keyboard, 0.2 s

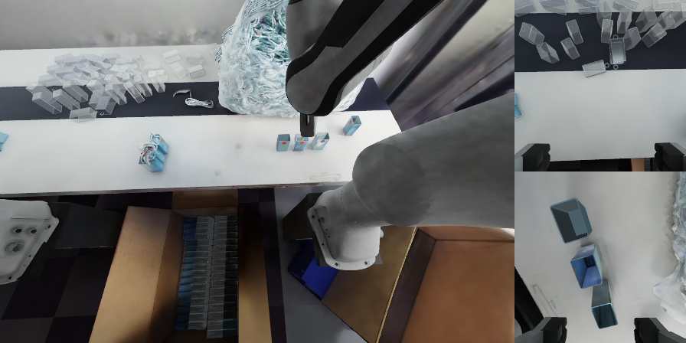R 167 382 345, 30 95 -6, 24 -2 97, 49. L -705 198 378, 1 100 0, 100 -1 1, 78. Camera 523, 0 91 41, 100 0 0

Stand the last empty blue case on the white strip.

R> d22 f3 w8 e8 j1 z6
